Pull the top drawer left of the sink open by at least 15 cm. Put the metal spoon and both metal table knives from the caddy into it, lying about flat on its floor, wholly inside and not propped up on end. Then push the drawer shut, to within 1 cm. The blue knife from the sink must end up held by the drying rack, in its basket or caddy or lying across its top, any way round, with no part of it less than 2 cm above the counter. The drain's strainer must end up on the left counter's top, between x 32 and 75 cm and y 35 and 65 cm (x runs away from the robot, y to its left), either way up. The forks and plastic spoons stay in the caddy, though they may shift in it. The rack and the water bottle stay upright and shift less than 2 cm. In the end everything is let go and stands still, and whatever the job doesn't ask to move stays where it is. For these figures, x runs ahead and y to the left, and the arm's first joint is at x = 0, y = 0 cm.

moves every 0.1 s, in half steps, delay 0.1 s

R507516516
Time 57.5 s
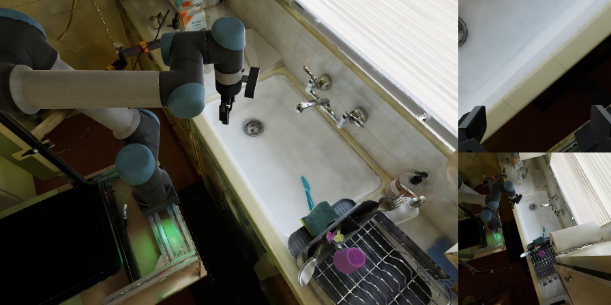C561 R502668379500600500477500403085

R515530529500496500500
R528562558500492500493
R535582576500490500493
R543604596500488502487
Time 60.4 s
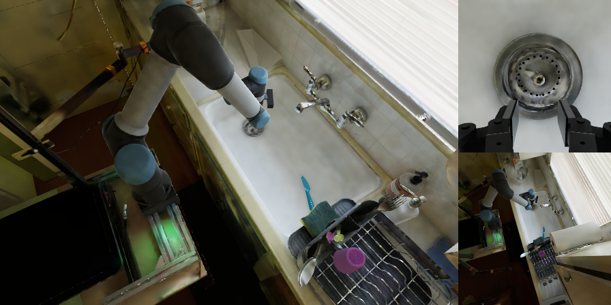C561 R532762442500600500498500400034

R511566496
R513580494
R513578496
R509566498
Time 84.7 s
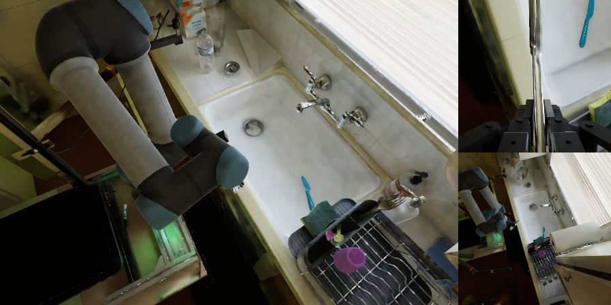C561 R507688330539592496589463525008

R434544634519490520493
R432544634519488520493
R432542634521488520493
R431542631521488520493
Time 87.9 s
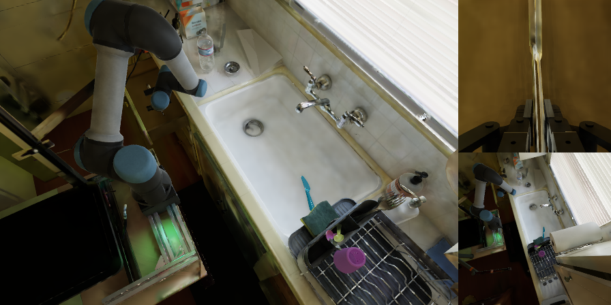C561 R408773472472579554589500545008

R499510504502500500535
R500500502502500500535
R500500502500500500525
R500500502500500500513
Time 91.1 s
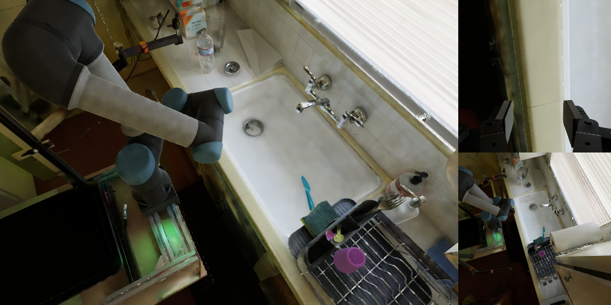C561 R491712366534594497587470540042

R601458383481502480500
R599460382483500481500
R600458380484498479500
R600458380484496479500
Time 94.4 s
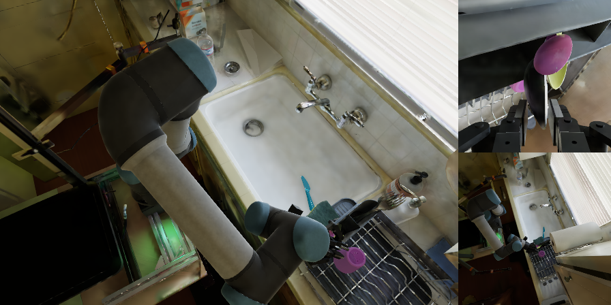C561 R580687275583553482549446569013

R500500500500500500493
R500500500500500500493
R500500500500500500493
hold
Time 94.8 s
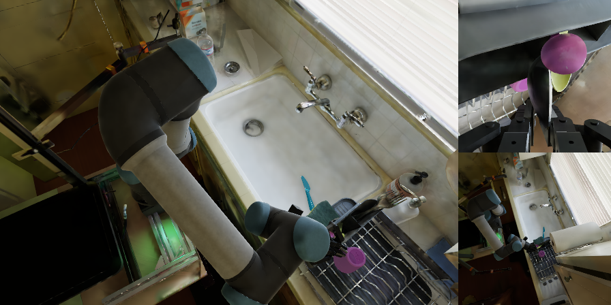C561 R580687275583553482549446569007

R492482490
R485464481
R473438469
R470428464
R465418459
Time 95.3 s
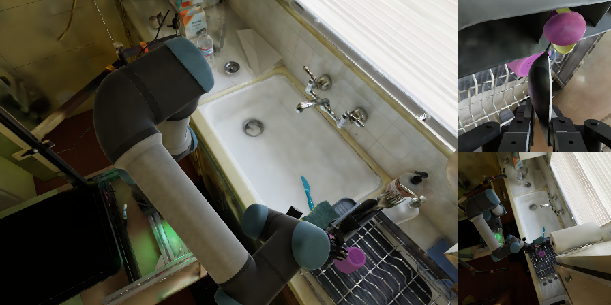C561 R576679270583553482549446569007

R465418457
R463416456
R463416456
R463416458
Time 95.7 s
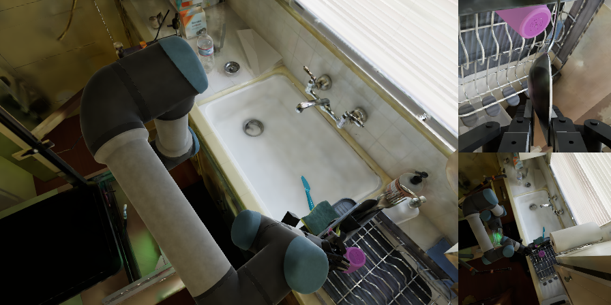C561 R570666263583553482549446569007

R463416460
R446444506505498507493
R429470552509498516493
R416508602512498525493
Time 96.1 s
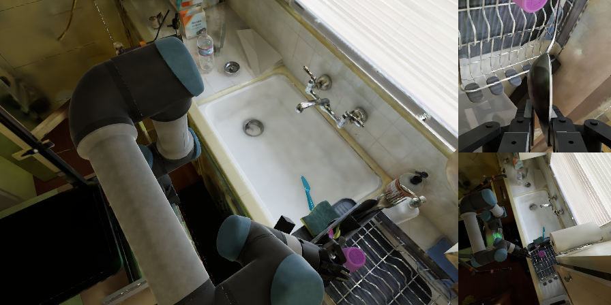C561 R561656263581557485551446567007

R413524614511500529493
R412540622508500532493
R410544621508500534493
R410548621506498534493
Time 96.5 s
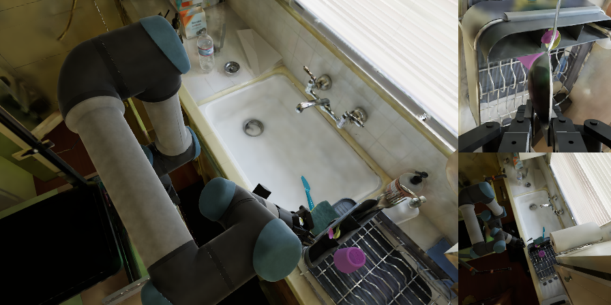C561 R546662283568572489561453564007

R412550620506498534493
R412552620506498536493
R412552620506498536493
R410552620506496536493
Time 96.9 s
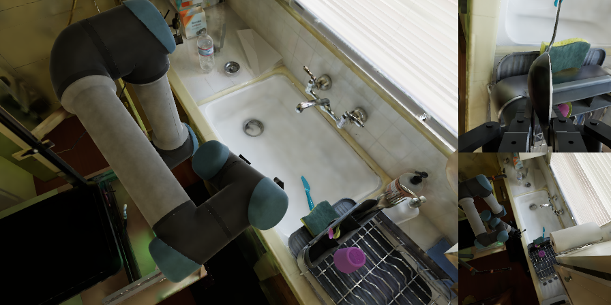C561 R530672304551586492569465563007

R410552620506494534493
R410552620508492534493
R410552621508492532493
R410552620508490532493
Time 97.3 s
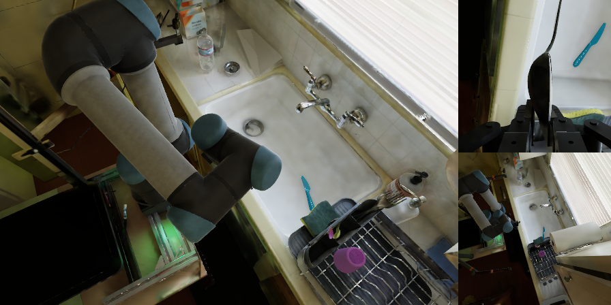C561 R516680323534594498572475565007

R410552620509490530493
R410550620509490530493
R410550620509490528493
R408550619511490527493
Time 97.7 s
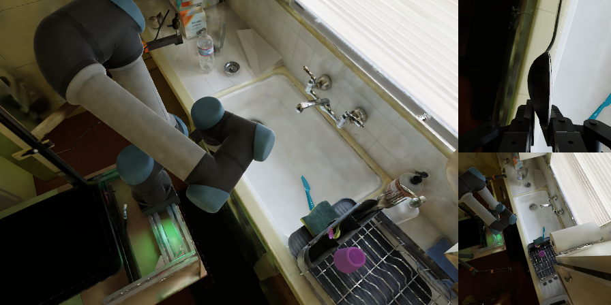C561 R501689344516599504572486568007

R408552619511490527493
R406552619511492527493
R409552617509492526493
R407554615512494523493
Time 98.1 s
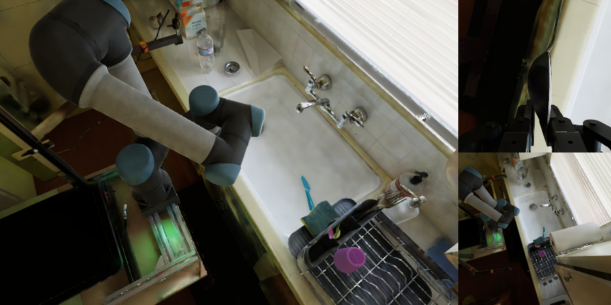C561 R482700368497599512569493572007

R408556613512494521493
R404558612512498521493
R404558610510498520493
R404560610511502518493
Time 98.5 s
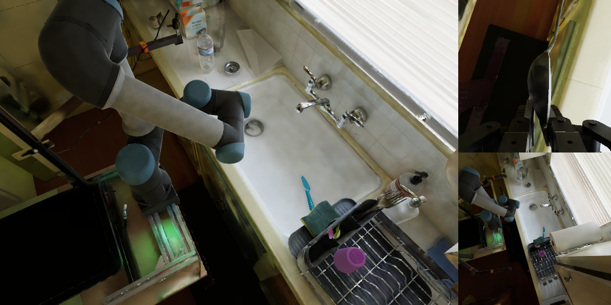C561 R466710388484597519568497573007

R404562608511502516493
R405566606511506516493
R405566604511506516494
R405568602512506514494
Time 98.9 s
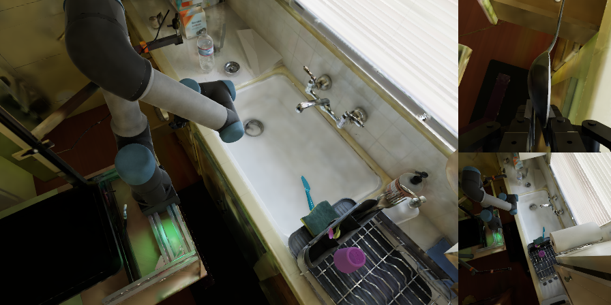C561 R449721408475593526570499571006

R404570602514506515494
R405572602516506513494
R407574603515506515494
R410574601516506513494
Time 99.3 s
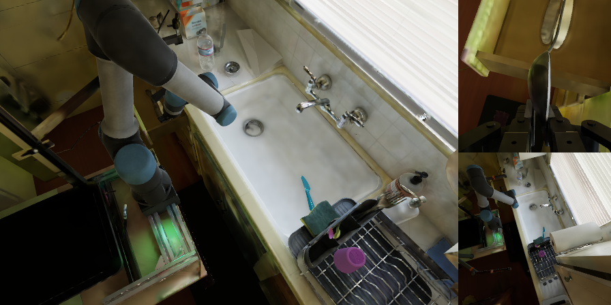C561 R435733424469589534573499568006

R410576599515506515494
R408574599516506513494
R410576601515504515494
R410576601515504515494
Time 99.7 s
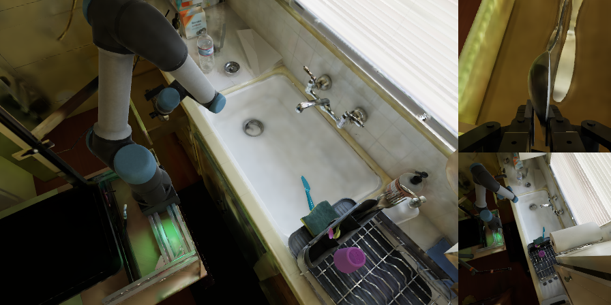C561 R416748444463581545576498565006

R412578601515504515494
R417576596512504512494
R419578595510504512494
R445578567506502509494
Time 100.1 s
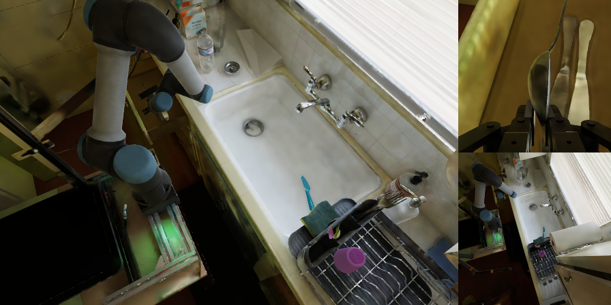C561 R402762462458574552577499563006

R466578540503502505494
R490560512
R495544505
R500520500500500500536
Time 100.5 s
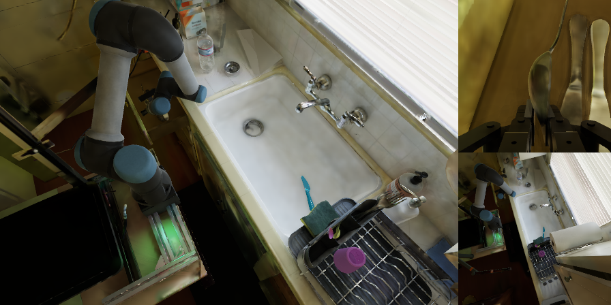C561 R397773467457572554578500563006

R500510500500500500536
R500500500500500500536
R500500500500500500526
R500500500500500500514
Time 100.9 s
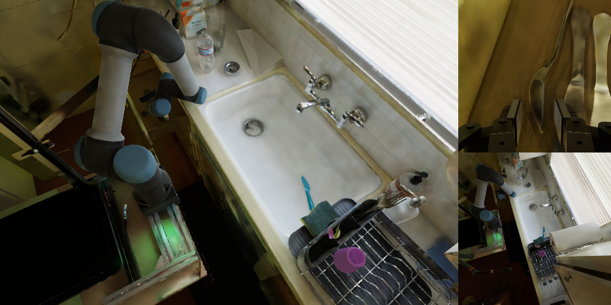C561 R397774467457572554578500563040

hold
hold
hold
hold
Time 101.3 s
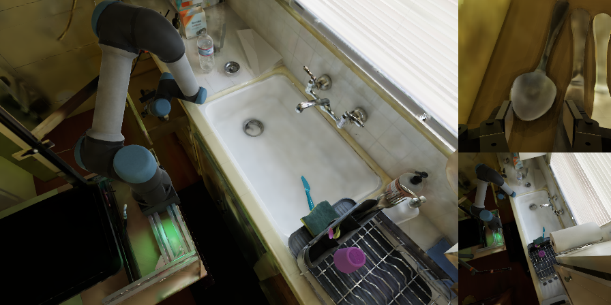C561 R397774467457572554578500563043

hold
hold
R500480498
R503458494
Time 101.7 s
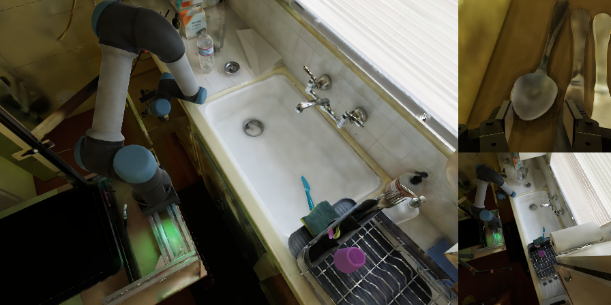C561 R397774467457572554578500563043

R506426471488510510488
R508410449474522518488
R505400420458536529473
R503402409451542532484
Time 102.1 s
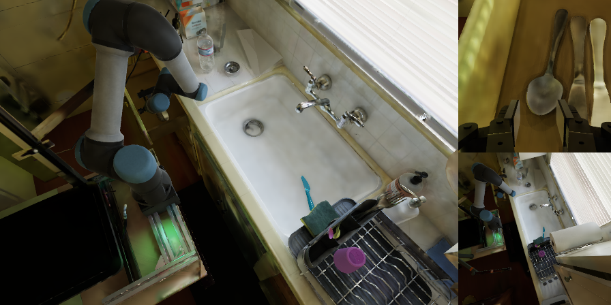C561 R398760459455575549583515553030

R483426397447550533477
R464450398448554529490
R447474394448556527486
R442482398449556525494
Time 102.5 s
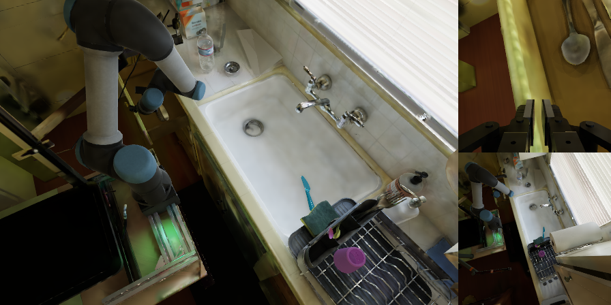C561 R393750440454581537589544514007

R458516421457562521493
R476542443463568515500
R499562471473564511500
R505558483480556508500
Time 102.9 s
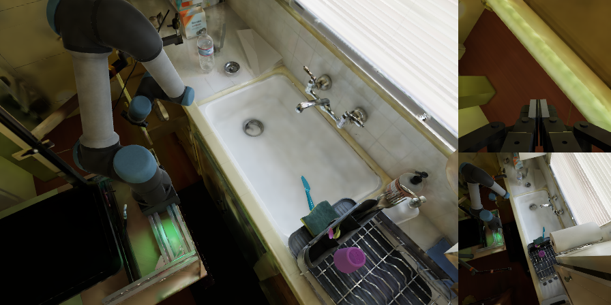C561 R387755429459584535579552468001

R517538497489534504499
R522518502494518501499
R534504513501506496499
R541502518503508494499
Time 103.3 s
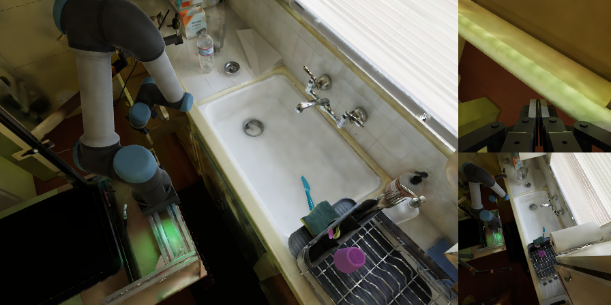C561 R391760429463585537572551453001

R565500533507512487499
R584500542508516481499
R600500553511520474499
R602500554511522472499
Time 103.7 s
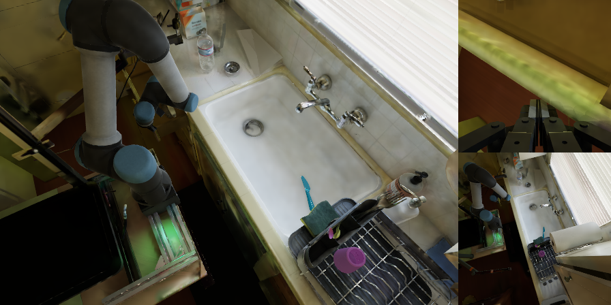C561 R401761434473587542573547450001

R600500555516524466499
R599498557519526463499
R593496558525530456499
R591494558527532452499
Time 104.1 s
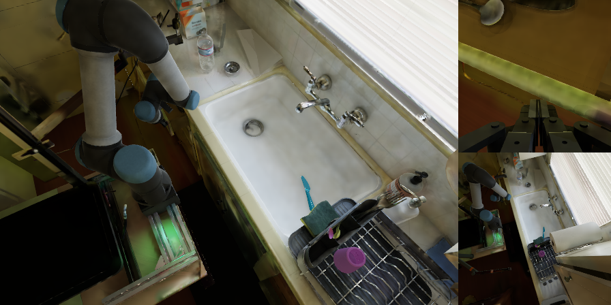C561 R421761445502584554573535442001

R574494549523526462499
R562496540517518475499
R542498526508508489499
R533500520503504494499
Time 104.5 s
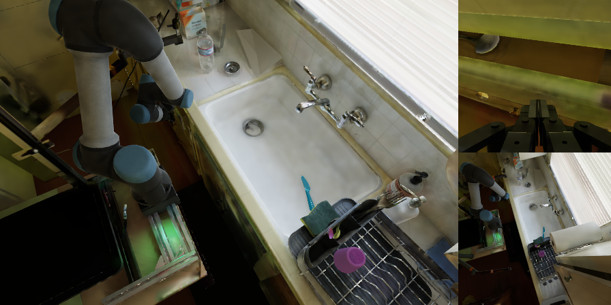C561 R432761452525575562572529436001

R520498512
R511500506
R502498502
R502498502
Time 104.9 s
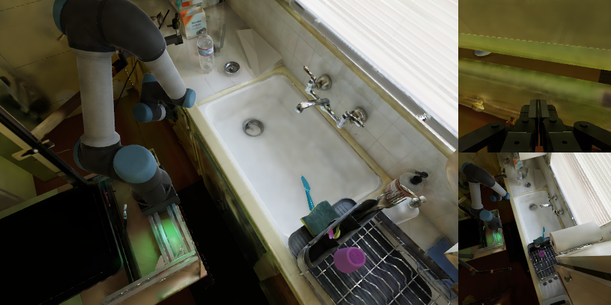C561 R434761454525575561571528436001

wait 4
R494484487
R485470473
R471442468516490511499
R464426473530480522499
R466410484545474531514
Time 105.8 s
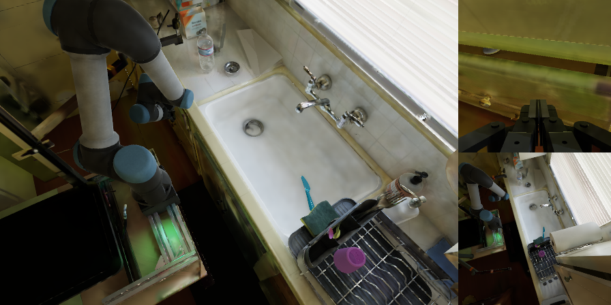C561 R430752449518571569573538442001

R471406492551474530500
R486400499556478527507
R498396502559480523500
R526392503560482517500
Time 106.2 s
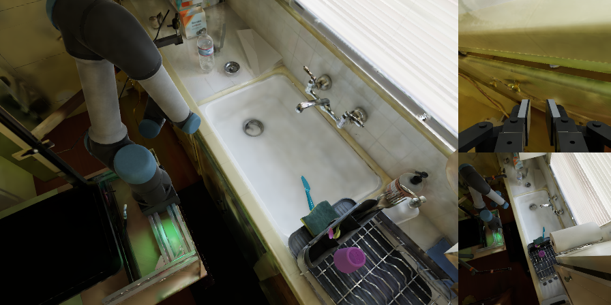C561 R427735449496545589570565471009

R544392502561484513500
R578400494555484508507
R598410488550484503507
R624436468540480495511
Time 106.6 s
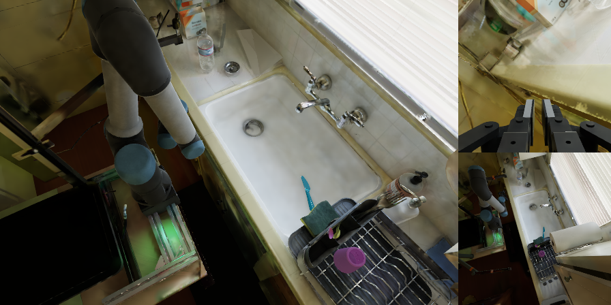C561 R440716448484510598567574503015

R623458460530480491500
R590482466516484493500
R583500457502482490500
R598514443497480485500
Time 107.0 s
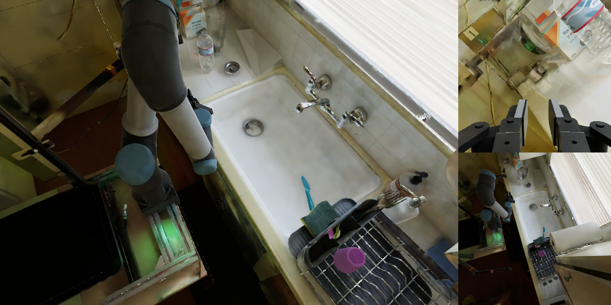C561 R457711442474498597570569520019

R627530422490476480506
R623538419484476479506
R616548416475478479509
R616552412471478480500
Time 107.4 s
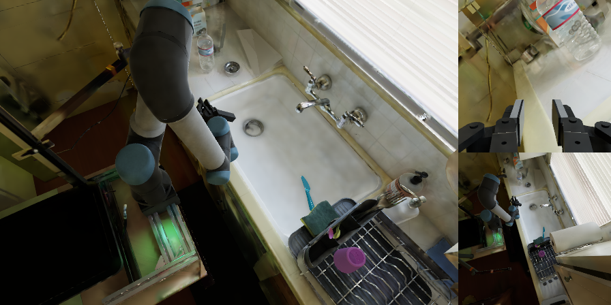C561 R480717428461511591575561525025

R612556411465480479506
R613556409463482479500
R611556409459484478505
R611556407457484480500
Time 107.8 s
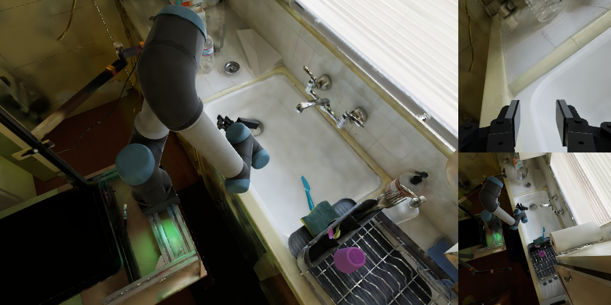C561 R501727412454537581581556521031

R613554407453486477505
R615552408451486477500
R617550410451488477505
R619548410450488476500
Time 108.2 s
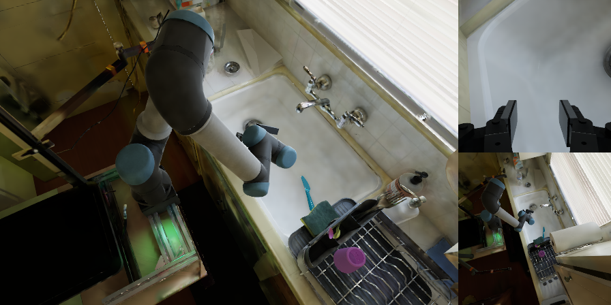C561 R522736395455565561587548513036

R620544413450488474505
R622542415448488472500
R625540418446488472505
R627540420446490472500
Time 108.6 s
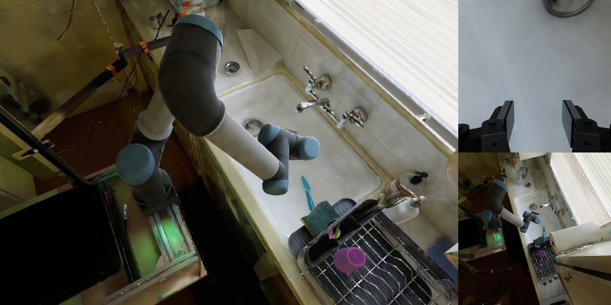C561 R544743379465587534594535505041

R630536423444488471505
R632536425445488469500
R634532427443488469506
R633532429443488469500
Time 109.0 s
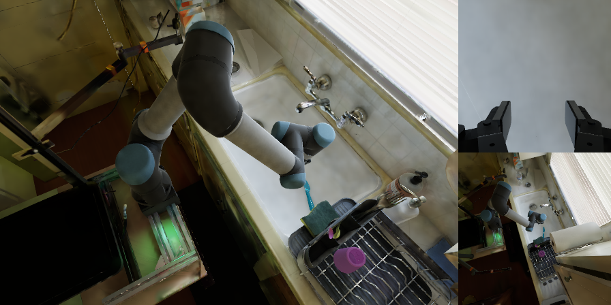C561 R568749365483598499598517503046

R622526437448490472505
R608522443452490475500
R577514459465494481500
R554510472474496487500
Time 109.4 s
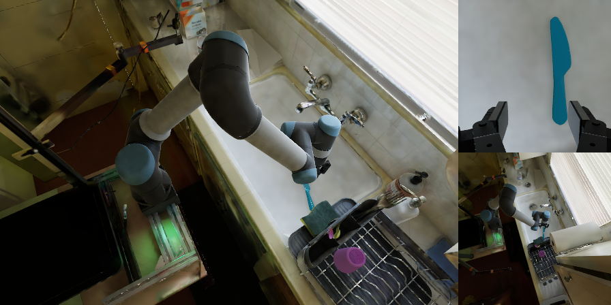C561 R589752354500595469600502506050

R525506488489498496500
R511506496
R500506502
R497506504
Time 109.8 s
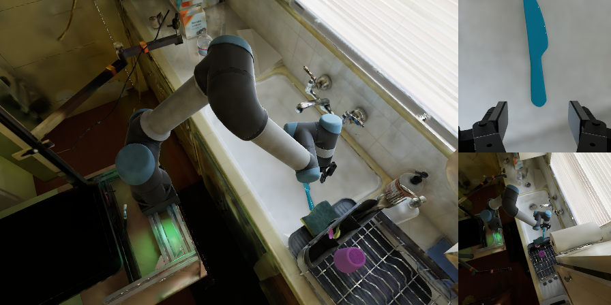C561 R592752352502593464600500506050

R497506504
R498504502
hold
hold
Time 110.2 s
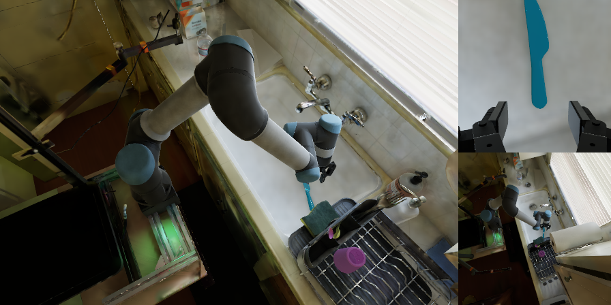C561 R592752353502593464600500507050

hold
R500514492
R501528484502498500500
R502554466504496499500
R505570454508494500500
R505582450508492501500
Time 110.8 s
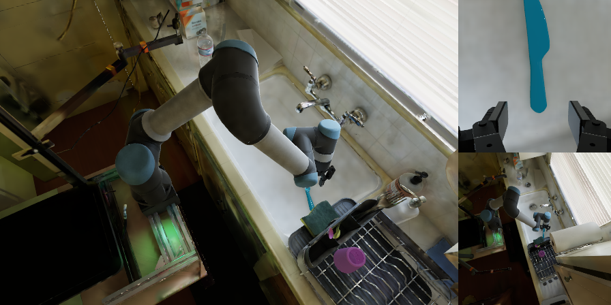C561 R592760348503594466600500509050

R505580454508494501500
R501564472
R501546484
R501522496
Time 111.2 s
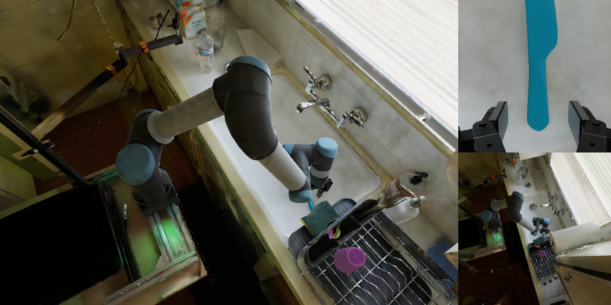C561 R593772342504595469599500511050

R502510498
hold
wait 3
R502512498
R500524498
